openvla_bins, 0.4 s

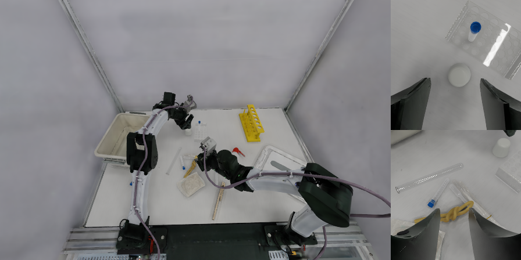R 17 130 764, -68 -34 65, 70 -56 44, 33. L -45 -48 945, 66 9 74, 49 70 -52, 61. Camera 802, -2 -63 -77

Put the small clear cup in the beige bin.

128 128 128 128 128 128 98 128 128 128 127 128 127 180
